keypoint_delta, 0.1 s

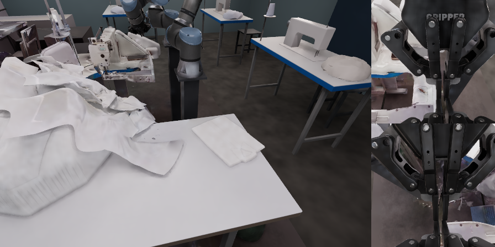R -267 312 1292, 19 91 -37, -98 15 -15, 6. L -264 307 1264, -2 66 75, 98 -14 15, 6. Camera 616, 0 62 78, 100 0 0

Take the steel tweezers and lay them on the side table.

R500500500496501499504499501 L500500500494501499506499501
